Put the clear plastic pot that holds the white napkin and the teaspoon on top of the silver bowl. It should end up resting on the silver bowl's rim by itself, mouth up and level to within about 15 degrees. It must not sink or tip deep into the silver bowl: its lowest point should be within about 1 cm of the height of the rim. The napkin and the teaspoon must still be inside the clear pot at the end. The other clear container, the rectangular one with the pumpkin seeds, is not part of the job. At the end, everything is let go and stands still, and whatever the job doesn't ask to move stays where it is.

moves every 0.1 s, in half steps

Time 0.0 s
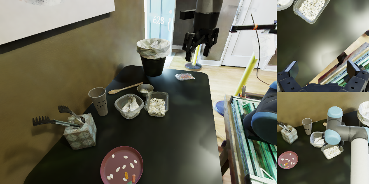C537 R562559378499600499589501545085

R491502509503504499500
R469504534505512498500
R436512566510526498500
R404524594516538499500
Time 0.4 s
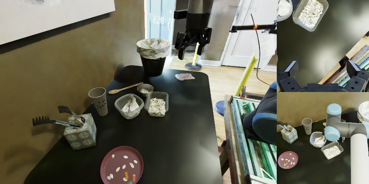C537 R554560386500600504593499536085

R381538607521546499500
R367550609524548501500
R364560601522548505500
R375566584520544506500
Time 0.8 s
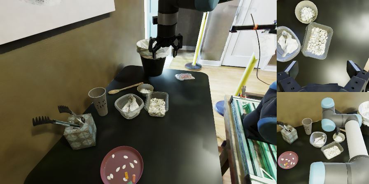C537 R530569405501598518600498506085

R400560563515536506500
R436542537510524503500
R470520514505510503500
R492508503
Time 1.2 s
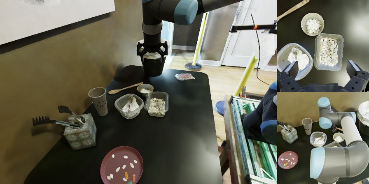C537 R519576412501597524600500492085

R499504497
R501504498
R501504498
R501504498
hold
R493506501498504499500
R471518508494510499500
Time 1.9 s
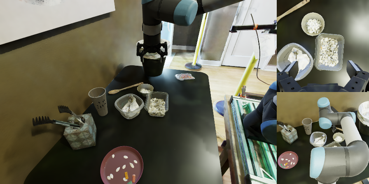C537 R518576412502597523600500491085

R440536516487522500500
R408560525480532499500
R387582527476542499500
R375606528475548496500
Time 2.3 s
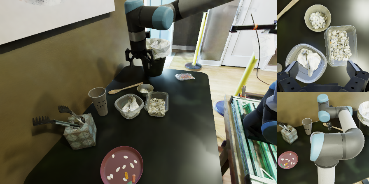C537 R502588417506599510595497470085

R373624524474554493500
R378642518474556489500
R389648510476554485500
R406646503479550484500
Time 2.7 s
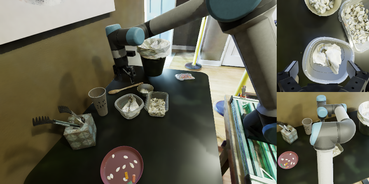C537 R482610420512599494582486444085

R425632497483542485500
R445606494486534488500
R467570494491522491500
R487530495496510495500
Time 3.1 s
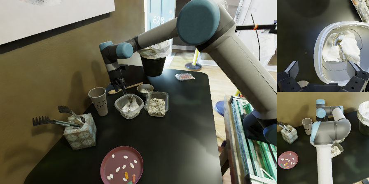C537 R471630420517597481565474428085

R496508498
hold
hold
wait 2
R501512498500500500460
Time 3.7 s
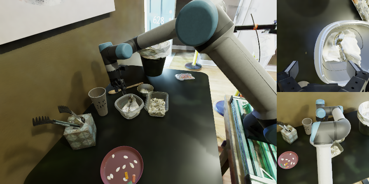C537 R471631419518596481564474428085

R502522496500500500460
R504528497500498500461
R502524496500498500477
R504522497500498500491
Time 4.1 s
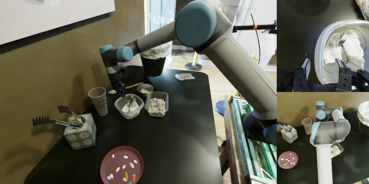C537 R471634419518597481565474429045

R505520496
R505520496
R504518497
R504518497
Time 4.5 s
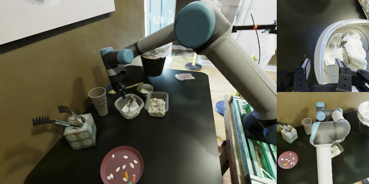C537 R471638419518597481565474429045

R504516497
R504514497
R504512497
R504512497
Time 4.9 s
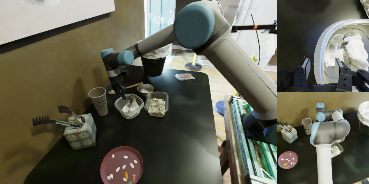C537 R472639418518597481565474429045

R502512496
R502512496
R504512497
R503510499
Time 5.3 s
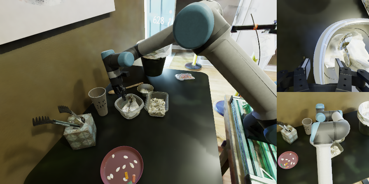C537 R472641418518597481565474429045

R503510499
R503508499
R503508499
R501508498
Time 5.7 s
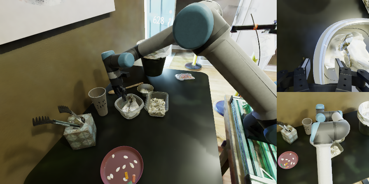C537 R472642418518597481565474429045

R501508498
R503508499
R503508499
R503510499
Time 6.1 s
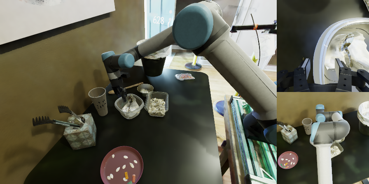C537 R472643418518597481565474429045

R503510499
R504508497
R503506499
R503504499
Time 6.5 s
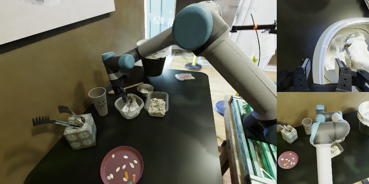C537 R473644417518597481565474429045

hold
hold
hold
hold
R500500500500500500460
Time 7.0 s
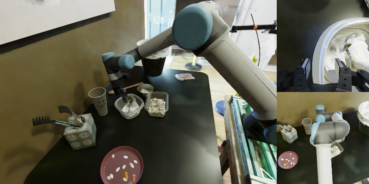C537 R473644417518597481565474429044

R500500500500500500460
R500500500500500500460
R500500500500500500472
R500500500500500500485
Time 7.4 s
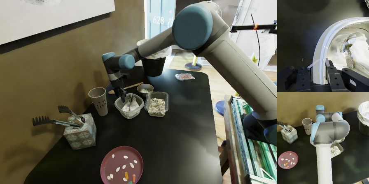C537 R473644417518597481565474429008

R500500500500500500492
R500500500500500500492
R500500500500500500492
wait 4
R500488500
R500476500
R499466502
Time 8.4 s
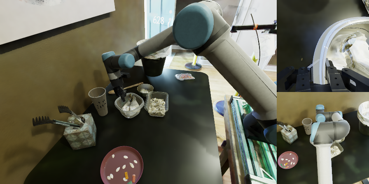C537 R473642417518596481565473429008

R499462502
R496460503
R496458503
R496458503
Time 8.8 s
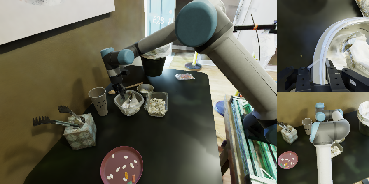C537 R473637417518596480565473429008

R499460502
R499460502
R496460503
R496456503
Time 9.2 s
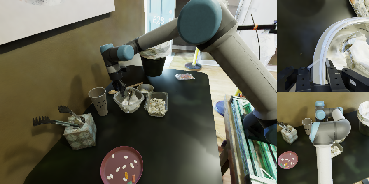C537 R473631417518596480565473429008

R496456503
R496456503
R496458503
R496456503
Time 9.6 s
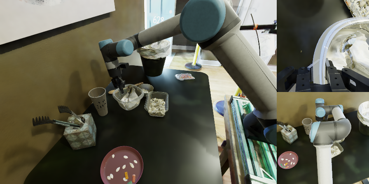C537 R473625417518596480565473429008

R499460502
R499472502
R499484502
R497490501
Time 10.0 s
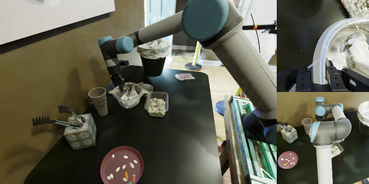C537 R473622417518596480565473429008

R497490501
R499490502
R499494502
R499496502
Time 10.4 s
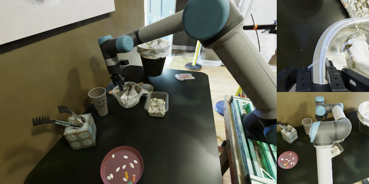C537 R473621417518596481565474429008

hold
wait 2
R525504560
R588514687501500503492
R659524794
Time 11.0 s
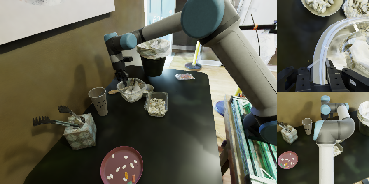C537 R482622437517597481566475429008

R625522716
R596518640
R540512550
R530510538
